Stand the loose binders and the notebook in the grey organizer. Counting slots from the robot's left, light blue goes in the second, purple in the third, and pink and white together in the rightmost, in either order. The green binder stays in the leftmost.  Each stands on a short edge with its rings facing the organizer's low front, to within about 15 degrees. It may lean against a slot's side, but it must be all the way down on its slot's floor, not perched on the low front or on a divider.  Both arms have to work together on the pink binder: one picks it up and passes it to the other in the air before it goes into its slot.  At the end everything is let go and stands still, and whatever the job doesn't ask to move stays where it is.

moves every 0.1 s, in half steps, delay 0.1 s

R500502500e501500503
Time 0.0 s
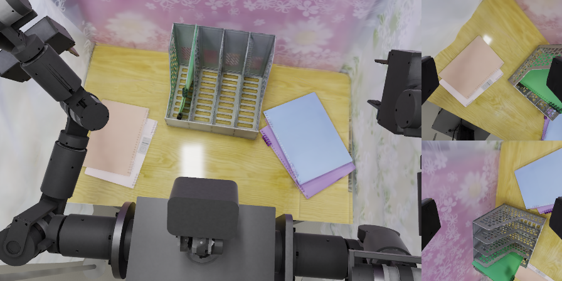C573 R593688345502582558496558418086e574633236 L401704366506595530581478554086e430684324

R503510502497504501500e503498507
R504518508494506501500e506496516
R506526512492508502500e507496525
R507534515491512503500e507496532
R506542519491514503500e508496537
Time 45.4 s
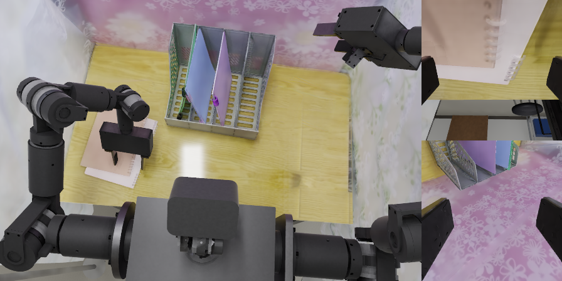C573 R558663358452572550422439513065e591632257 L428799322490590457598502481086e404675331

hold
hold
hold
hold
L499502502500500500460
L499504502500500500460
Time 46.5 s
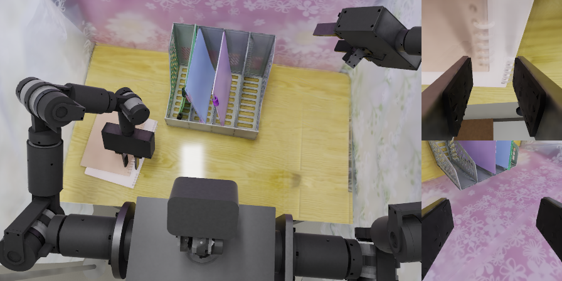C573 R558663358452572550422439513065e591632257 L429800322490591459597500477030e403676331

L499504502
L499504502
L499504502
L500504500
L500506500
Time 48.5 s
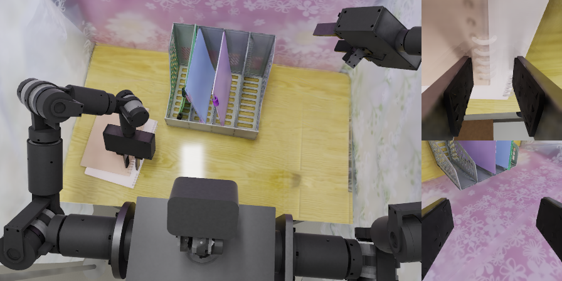C573 R558663358452572550422439513065e591632257 L429805322491590458597499477029e401681334

L500500500
hold
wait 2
L500500500500500500471
L500500500500500500471
L500500500500500500493
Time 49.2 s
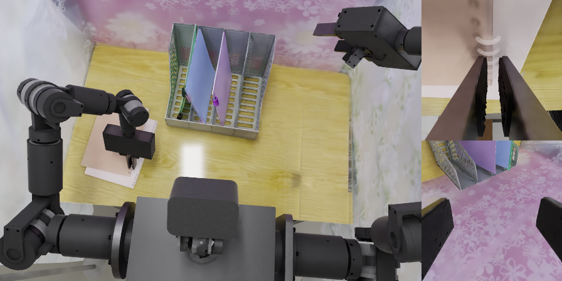C573 R558663358452572550422439513065e591632257 L429805322491590458598500478006e401680334

L500500500500500500495
L501500503500500500495
L499500502500500500495
L500464500
L502426501
L502414501
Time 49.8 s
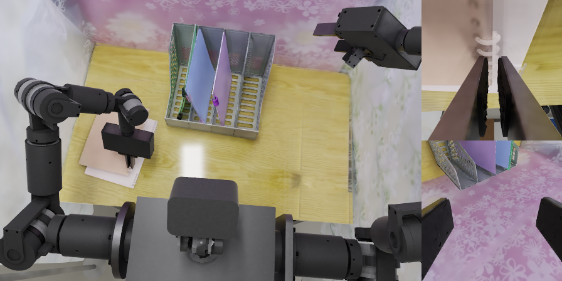C573 R558663358452572550422439513065e591632257 L428800323490590459597500477006e400678333

L501414503
L499450502
L499488502
hold
hold
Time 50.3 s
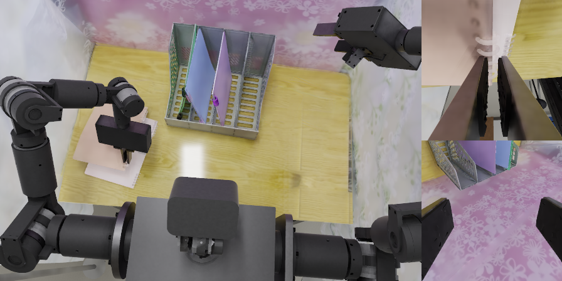C573 R558663358452572550422439513065e591632257 L428787323490591459597500477006e396667327

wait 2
L503494509504502501495e501492496
L506478533517504500495e504472483
L512458564532506500495e505448465
L519434589544510499495e509430448
L523412601553514498495e511420432
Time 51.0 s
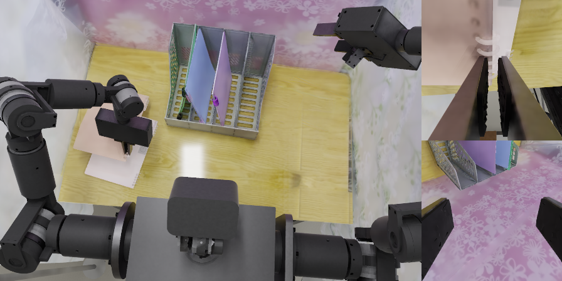C573 R558663358452572550422439513065e591632257 L430780332489596475597504475006e397661322

L529392603557516498495e511418418
L532378598559516499495e511422408
L534370584559516499495e510430402
L534374567554516499495e508442404
L529388549546514500495e506456414
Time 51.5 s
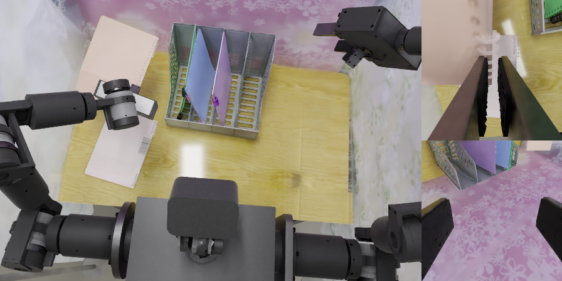C573 R558663358452572550422439513065e591632257 L440746359492594534592520467006e400640299

L522412532534512500495e505470433
L515446517520508499495e502484458
L505480506507502500495e503494485
hold
hold
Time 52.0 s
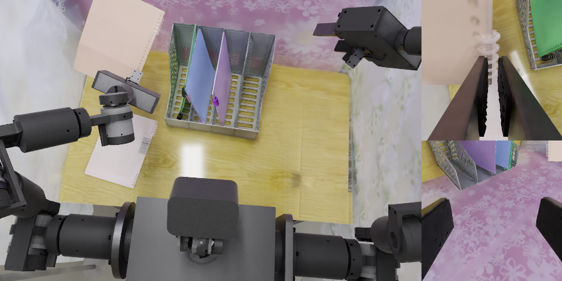C573 R558663358452572550422439513065e591632257 L443734363494587549590526465006e401635288

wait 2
L504496505503502499495e501500498
L511490522508504496495e503500499
L522480545515508493495e504500501
L535470561518514491495e506502502
L544462570522518489495e506502502
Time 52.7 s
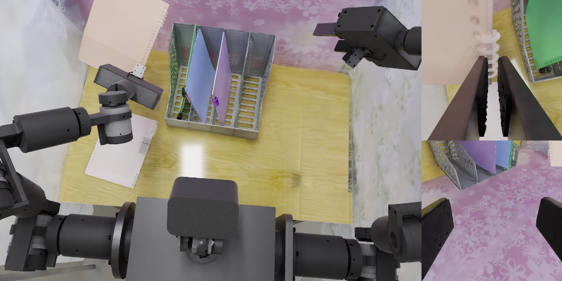C573 R558663358452572550422439513065e591632257 L447730370500583556589525463006e402635287

L550454571527522489495e506502502
L558450567527528489495e509502501
L566452556526534491495e509502501
L564456542523536494495e509502501
L561464525518538498495e510502500
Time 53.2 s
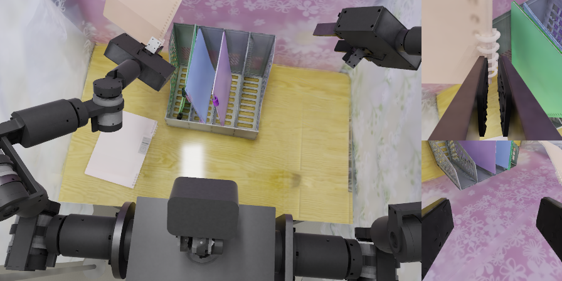C573 R558663358452572550422439513065e591632257 L463718387525566571580527447006e404635287

L558476508514540500495e510502500
L551488494511540505495e510502500
L540502481506538509495e510502500
L530512474502534508495e509502501
L521518470500530510495e503502502
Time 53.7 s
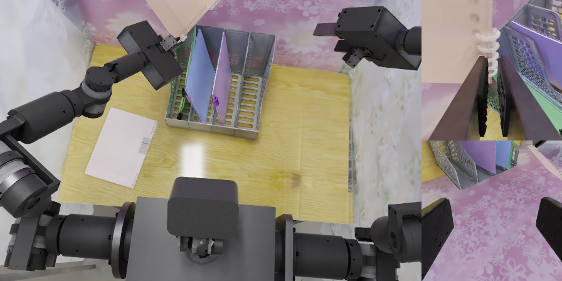C573 R558663358452572550422439513065e591632257 L476714386548560564555535425006e407636287

L512520472499522509495e504502501
L506518477497516508495e504502501
L502512487497510505495e504502501
L501504496e502500501
hold
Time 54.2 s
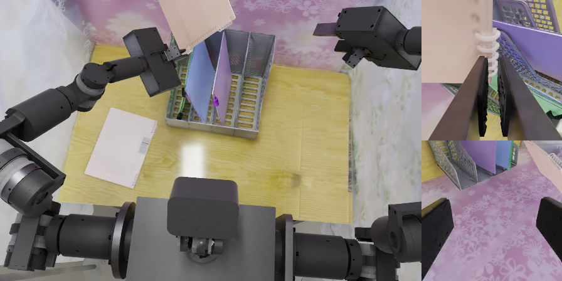C573 R558663358452572550422439513065e591632257 L479718381554564554540537416006e408636287

hold
hold
hold
L508498498501502498495e497502505
L532492496499508494495e498504513
L560484488494514491495e505508521
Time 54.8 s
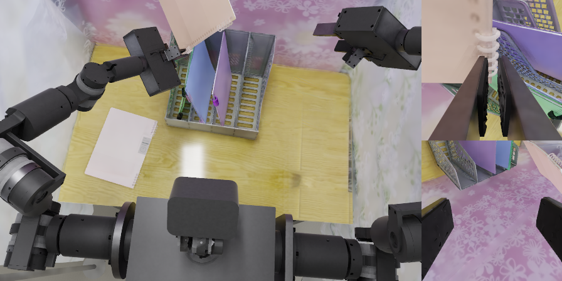C573 R558663358452572550422439513065e591632257 L481717381556563553539536415006e408637289

L584480478492522490495e511512527
L598478468491528489495e515518535
L600480458488532489495e516522540
L596482450486534493495e518526544
L585488444485534497495e519530547
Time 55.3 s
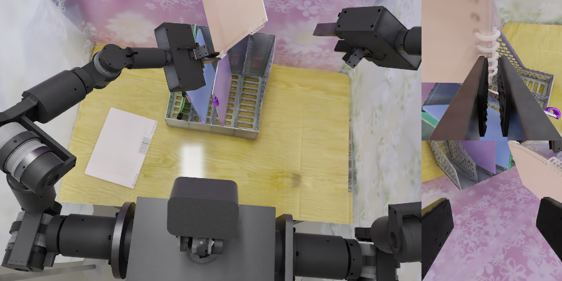C573 R558663358452572550422439513065e591632257 L504711373573561532521525406003e411641297

L570498441484532501500e519534547
L553506444484530506500e520538548
L536512452486528510500e520540545
L500500500500500500500
L500500500500500500500
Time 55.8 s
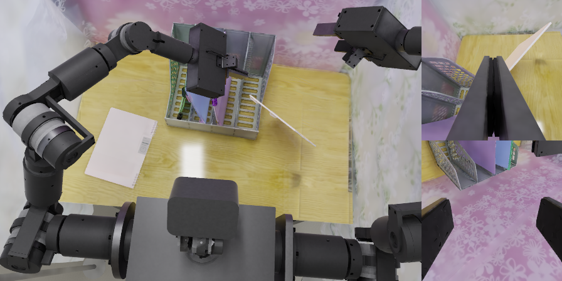C573 R558663358452572550422439513065e591632257 L519710360576565505496513401000e415649308

L507500486496508502500
L503502495
hold
hold
hold
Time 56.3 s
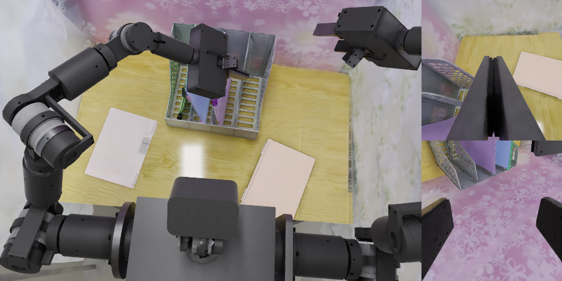C573 R558663358452572550422439513065e591632257 L520710359576565504494512401000e415649309

hold
L500500500500500500540
L500500500500500500540
L500500500500500500532
L500500500500500500511
hold
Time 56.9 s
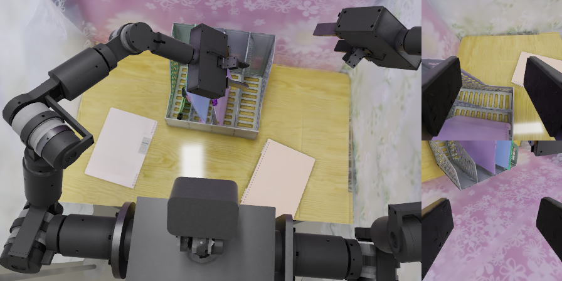C573 R558663358452572550422439513065e591632257 L520710359576565504494512401049e415650309

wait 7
L502500501e503502499
L505496506e504506505
L508490513501502496500e502510511
L511486520500502493500e501514516
L515482525500502490500e502520521
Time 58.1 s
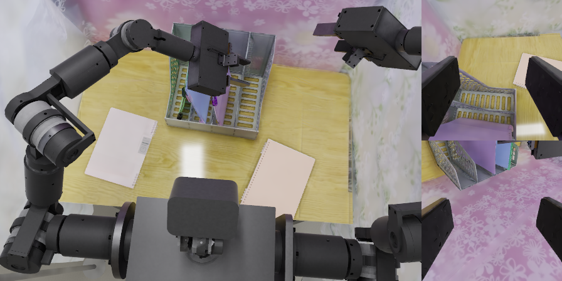C573 R558663358452572550422439513065e591632257 L521708361577563503493513401051e415651311

L516480530501502488500e502526526
L517478536501502488500e504532529
L517474539502504487500e504538532
L515474542503504485500e503542534
L512476545504504483500e504546537
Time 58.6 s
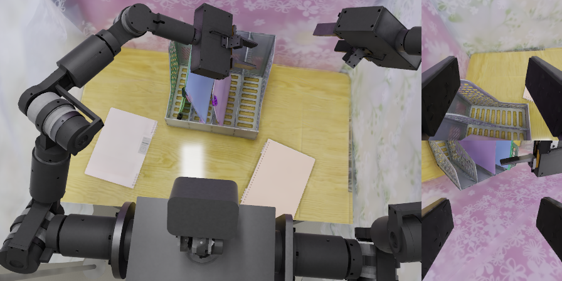C573 R558663358452572550422439513065e591632257 L525702371584554502493515401051e416660318

L509476547505504482500e504552537
L504478547505504482500e505556535
L501480544508506481500e505564535
L498484542510506482500e504568532
L493486539510504482500e506572531
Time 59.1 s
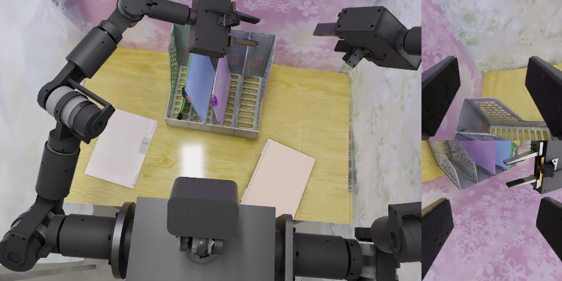C573 R558663358452572550422439513065e591632257 L526695383592538501492524403051e417675328

L489492534511506484500e503574527
L483496527514506483500e507582522
L482502519516506484500e503580517
L480504511517506485500e512580508
L478510500517508485500e507580505
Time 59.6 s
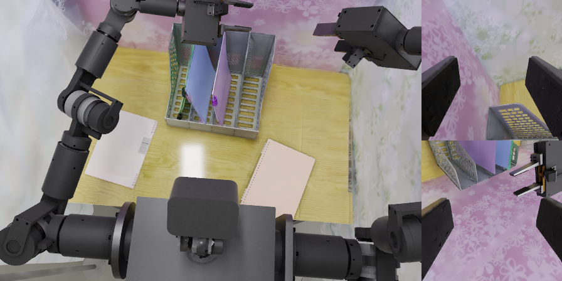C573 R558663358452572550422439513065e591632257 L522692391597523501492539408051e418697334

L476512488519508486500e502580501
L475516480521508488500e501582496
L477520467520510489500e501582491
L475522458520510489500e501582488
L475522451521510490500e500582483
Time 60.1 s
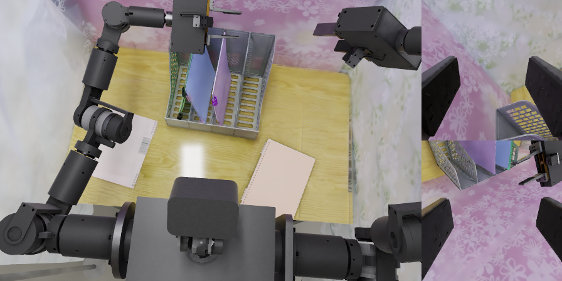C573 R558663358452572550422439513065e591632257 L515696387599511497491557418051e419719333

L477524442523510492500e500578478
L477526435523510492500e501576474
L477526431520510492500e501572471
L477524428520510492500e500566468
L478524424522510493500e500560468
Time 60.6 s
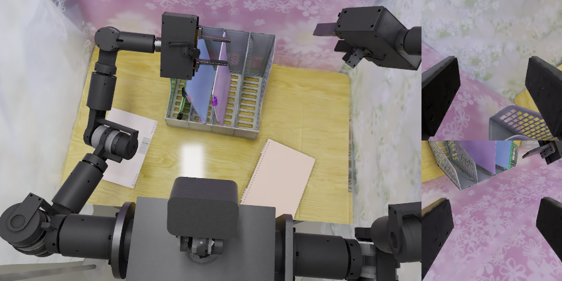C573 R558663358452572550422439513065e591632257 L508702370599505489489574433051e419739327

L480524423521510495500e500556466
L479522425519510494500e498548467
L480518427516510494500e500544468
L482518431515510496500e500538468
L485516438515508496500e501534471
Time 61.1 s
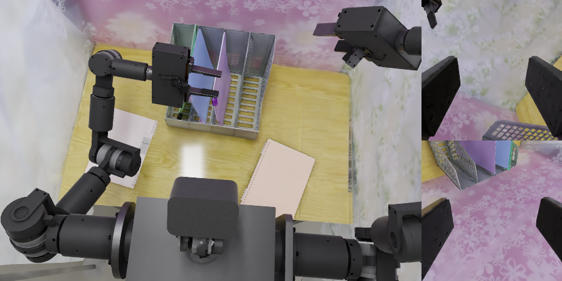C573 R558663358452572550422439513065e591632257 L502707350598502481488585449051e418753318

L486512444512506496500e499530473
L489510453511506495500e499524477
L492508463509506497500e501518481
L493506471506504499500e501512488
L497502483e498508492
